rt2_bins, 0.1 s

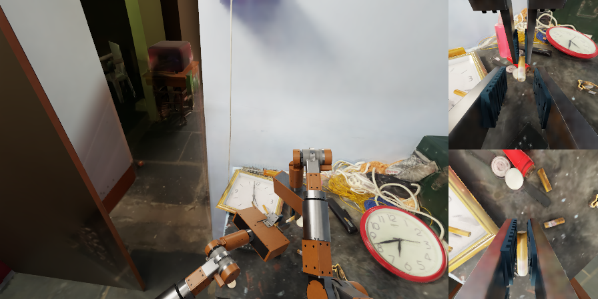R 527 -251 139, 9 -21 -97, -83 -55 4, 9. L 491 -197 145, 52 -78 -35, -83 -56 1, 26. Base. Camera 55 2 774, 80 0 -60, 0 -100 0

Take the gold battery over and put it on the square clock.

0 128 128 128 128 128 128 245 130 123 125 128 128 128 185 128 128 128
